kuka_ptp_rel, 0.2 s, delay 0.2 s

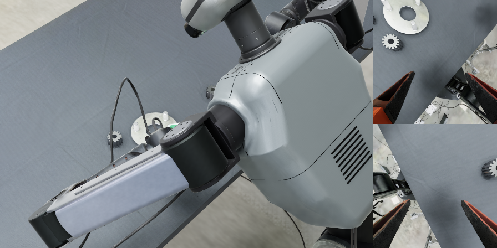R joints 8 110 -21 -36 -71 31, 172 -223 90, 1 33 -94, 86 -49 -16, 88. L joints 3 140 -17 62 91 -65, 164 86 94, 17 -46 -87, -73 -65 20, 94. Camera -390 706 1218, 43 -49 -76, -75 -66 0

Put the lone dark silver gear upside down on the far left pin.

R: PTP_REL {A1 3.29, A2 2.33, A3 -3.14, A4 1.17, A5 -0.95, A6 -4.22}
R: GRIP(87.8)
L: PTP_REL {A1 -7.30, A2 -0.71, A3 -2.36, A4 -6.58, A5 -2.93, A6 3.83}
